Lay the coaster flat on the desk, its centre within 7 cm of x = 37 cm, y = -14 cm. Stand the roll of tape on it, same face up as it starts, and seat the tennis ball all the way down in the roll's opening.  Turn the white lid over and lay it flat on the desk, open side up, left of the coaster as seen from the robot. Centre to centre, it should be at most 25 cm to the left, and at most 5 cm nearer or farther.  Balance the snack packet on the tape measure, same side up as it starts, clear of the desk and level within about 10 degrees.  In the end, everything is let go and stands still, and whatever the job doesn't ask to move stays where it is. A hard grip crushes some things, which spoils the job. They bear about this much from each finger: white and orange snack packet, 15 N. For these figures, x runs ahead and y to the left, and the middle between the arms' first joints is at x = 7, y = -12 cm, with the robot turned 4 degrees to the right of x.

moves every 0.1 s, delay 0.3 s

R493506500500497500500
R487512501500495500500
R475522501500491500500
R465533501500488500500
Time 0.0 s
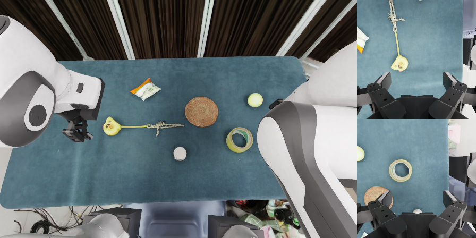C568 R558631288501600499492499400085e550547171 L434632299503600500494500400085e424546182

R454545501499484501500
R448552501499481501500
R444557501499479501500
R443559501498478501500
R442559501498478501500
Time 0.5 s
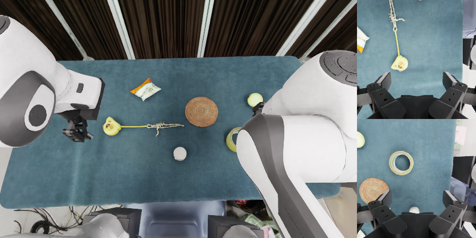C568 R549638289501600500505500400085e551546172 L434632299503600500494500400085e424546182

R442559501498479501500
R443559501498479501500
R443560501497479501500
R444562501497479501500
R444563501497479501500
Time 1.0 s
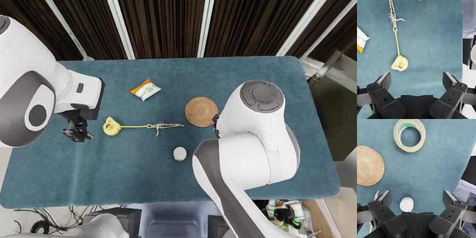C568 R528656290501600502532501405085e553542185 L434632299503600500494500400085e424546182

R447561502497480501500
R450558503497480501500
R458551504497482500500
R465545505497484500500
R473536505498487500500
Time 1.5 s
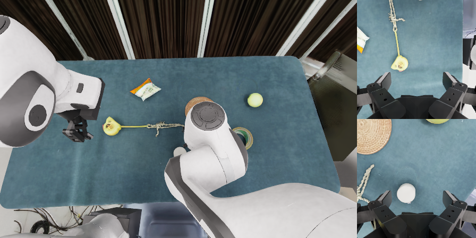C568 R507678290500600502558502418085e546539209 L434632299503600500494500400085e424546182

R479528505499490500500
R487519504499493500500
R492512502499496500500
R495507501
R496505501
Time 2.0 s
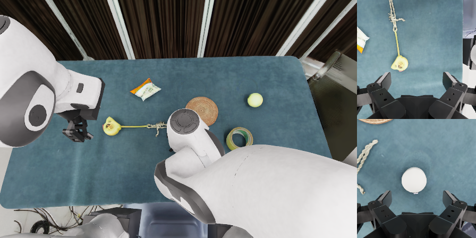C568 R498689290500600500568500427085e541541226 L434632299503600500494500400085e424546182

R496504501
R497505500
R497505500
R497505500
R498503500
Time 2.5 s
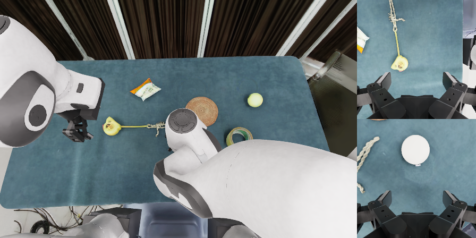C568 R497690291499600500570500428085e540542228 L434632299503600500494500400085e424546182

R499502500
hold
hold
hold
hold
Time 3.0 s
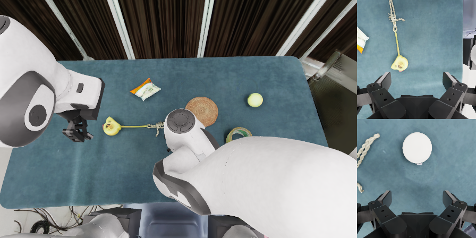C568 R496692291500600499571500429085e539543230 L434632299503600500494500400085e424546182

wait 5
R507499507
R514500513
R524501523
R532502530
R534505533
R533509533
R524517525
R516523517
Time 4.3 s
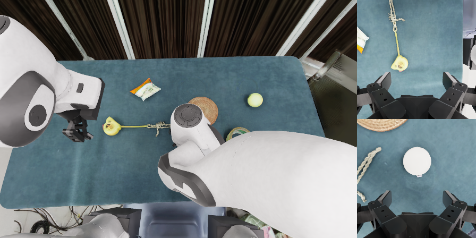C568 R504691298500600501570501428085e541543232 L434632299503600500494500400085e424546182

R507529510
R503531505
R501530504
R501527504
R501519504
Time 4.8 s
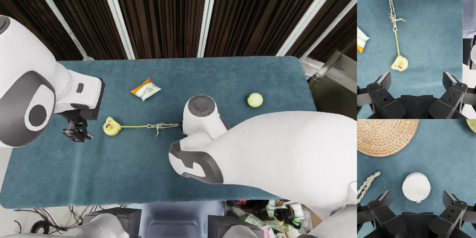C568 R510696304500600500570500428085e541545238 L434632299503600500494500400085e424546182

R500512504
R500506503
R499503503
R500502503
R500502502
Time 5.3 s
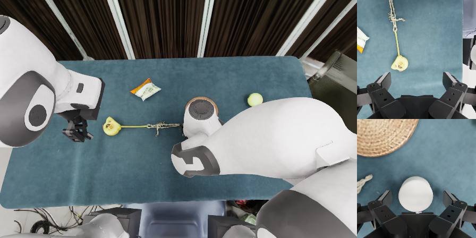C568 R510703304499600499571500429085e540549245 L434632299503600500494500400085e424546182

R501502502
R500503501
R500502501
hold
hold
